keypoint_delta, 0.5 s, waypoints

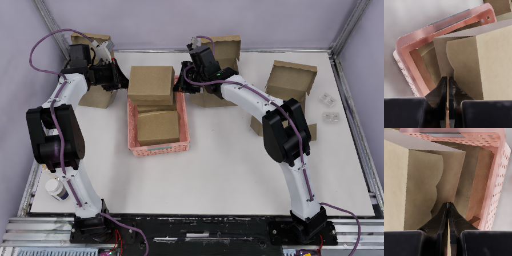R -72 818 638, -61 59 53, 78 58 26, 2. L -238 816 654, 59 58 56, 79 -55 -26, 2. Camera 956, -2 87 50, 100 2 0

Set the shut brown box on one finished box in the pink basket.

R497497501492493500499498503 L506499497515491489510499493
